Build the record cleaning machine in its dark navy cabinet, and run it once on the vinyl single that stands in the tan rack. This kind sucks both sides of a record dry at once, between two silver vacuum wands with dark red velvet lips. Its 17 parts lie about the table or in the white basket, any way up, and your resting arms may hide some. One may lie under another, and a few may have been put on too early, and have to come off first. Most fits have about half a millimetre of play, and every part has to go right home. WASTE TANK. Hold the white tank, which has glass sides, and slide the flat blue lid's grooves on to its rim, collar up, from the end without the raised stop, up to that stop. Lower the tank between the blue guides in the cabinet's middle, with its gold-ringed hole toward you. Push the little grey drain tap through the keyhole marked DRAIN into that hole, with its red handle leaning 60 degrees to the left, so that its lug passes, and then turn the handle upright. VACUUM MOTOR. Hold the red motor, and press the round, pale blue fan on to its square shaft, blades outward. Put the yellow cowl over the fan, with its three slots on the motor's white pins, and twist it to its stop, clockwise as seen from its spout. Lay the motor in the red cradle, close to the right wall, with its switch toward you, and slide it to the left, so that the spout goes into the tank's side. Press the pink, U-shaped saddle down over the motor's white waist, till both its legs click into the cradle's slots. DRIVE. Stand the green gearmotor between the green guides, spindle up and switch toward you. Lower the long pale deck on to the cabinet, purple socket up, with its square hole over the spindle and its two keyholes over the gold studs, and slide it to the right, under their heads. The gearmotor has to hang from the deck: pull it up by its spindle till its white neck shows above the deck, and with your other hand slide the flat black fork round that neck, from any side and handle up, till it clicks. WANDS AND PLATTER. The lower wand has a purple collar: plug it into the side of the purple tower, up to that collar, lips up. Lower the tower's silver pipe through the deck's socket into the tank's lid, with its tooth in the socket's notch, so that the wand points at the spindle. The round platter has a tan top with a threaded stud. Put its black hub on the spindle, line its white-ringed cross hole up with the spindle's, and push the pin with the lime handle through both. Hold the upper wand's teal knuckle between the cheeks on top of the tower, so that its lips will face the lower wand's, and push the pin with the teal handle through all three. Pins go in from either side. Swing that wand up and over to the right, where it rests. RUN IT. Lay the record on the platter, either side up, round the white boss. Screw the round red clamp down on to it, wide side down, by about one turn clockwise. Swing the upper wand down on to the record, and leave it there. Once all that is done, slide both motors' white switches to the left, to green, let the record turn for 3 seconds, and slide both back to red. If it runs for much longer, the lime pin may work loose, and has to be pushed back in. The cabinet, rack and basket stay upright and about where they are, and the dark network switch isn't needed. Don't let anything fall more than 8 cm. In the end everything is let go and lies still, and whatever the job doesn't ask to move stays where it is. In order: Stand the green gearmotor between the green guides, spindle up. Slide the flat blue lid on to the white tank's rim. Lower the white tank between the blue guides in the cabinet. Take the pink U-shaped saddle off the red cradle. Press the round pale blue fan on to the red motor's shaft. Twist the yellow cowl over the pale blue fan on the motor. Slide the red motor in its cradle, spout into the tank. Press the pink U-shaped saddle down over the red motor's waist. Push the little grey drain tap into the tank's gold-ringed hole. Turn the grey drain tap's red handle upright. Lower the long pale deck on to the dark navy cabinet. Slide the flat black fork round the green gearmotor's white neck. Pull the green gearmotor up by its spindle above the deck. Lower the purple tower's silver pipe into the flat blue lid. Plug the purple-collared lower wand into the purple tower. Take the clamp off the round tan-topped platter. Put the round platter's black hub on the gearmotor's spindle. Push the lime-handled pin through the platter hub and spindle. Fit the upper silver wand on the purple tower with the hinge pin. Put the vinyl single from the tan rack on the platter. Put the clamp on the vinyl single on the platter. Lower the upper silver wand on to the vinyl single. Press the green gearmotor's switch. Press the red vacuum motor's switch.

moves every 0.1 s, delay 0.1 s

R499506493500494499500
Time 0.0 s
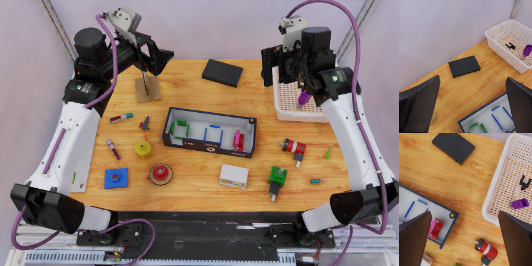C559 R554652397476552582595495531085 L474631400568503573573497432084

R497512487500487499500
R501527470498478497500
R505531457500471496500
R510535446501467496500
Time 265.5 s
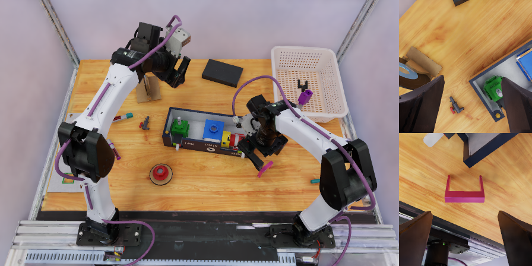C559 R555719355497600502576501565084 L480677414550565556572505430073

R503503498499502497500
R503503498499501497500
R503502499
R502502498
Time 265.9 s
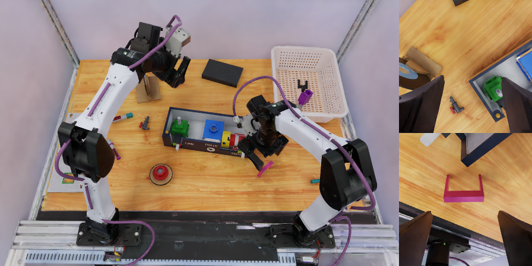C559 R555720355498600502577500564084 L480677414550565556572505430073

R501502498
R500502498
R500502499
R500502499
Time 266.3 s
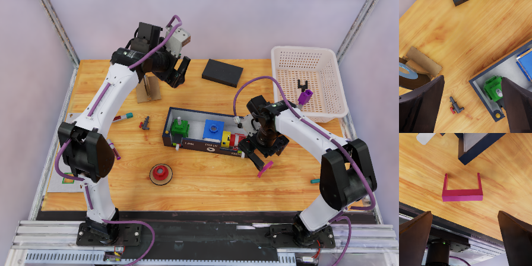C559 R556720354499600502577499564084 L480677414550565556572505430073

R499502499
R499502500
hold
hold
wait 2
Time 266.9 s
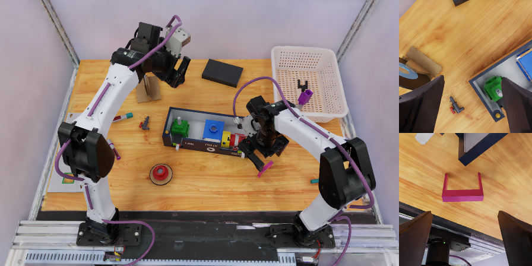C559 R556720354500600501577499564084 L480677414550565556572505430073

hold
R498506502
R496511505502499501500
R496518505
R496521505
R496518507
R496515508503500502500
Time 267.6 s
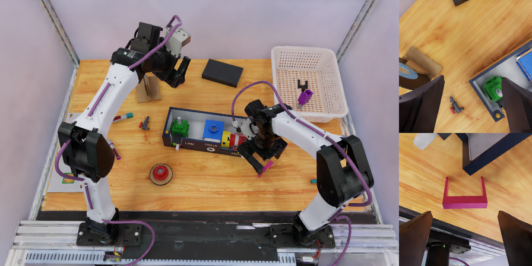C559 R556725353501600499576500565084 L480677414550565556572505430073

R496512509503500502500
R496512507503500502500
R497511506
R498511504502500501500
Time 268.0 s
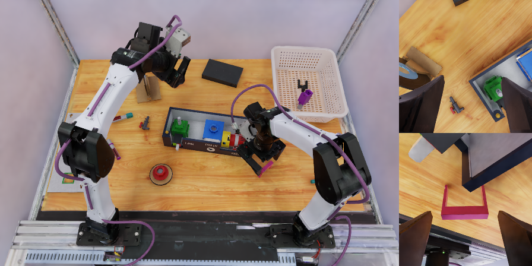C559 R555728354501600500576500565084 L480677414550565556572505430073

R498510503
R499509503501500501500
R498507503
R498504504
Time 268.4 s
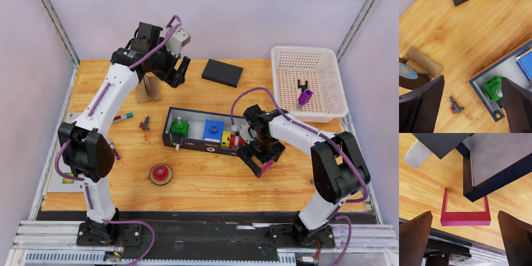C559 R556730353501600499576500565084 L480677414550565556572505430073

R498503505
R498502504
R498502504
R498502504
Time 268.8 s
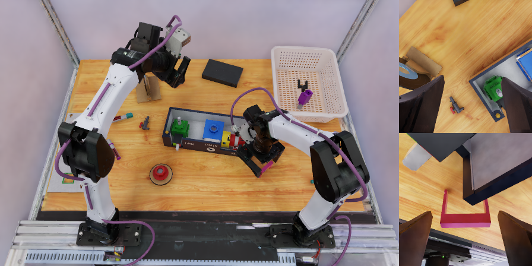C559 R556731353501600499576500565084 L480677414550565556572505430073

R498502503
R499501502
hold
hold
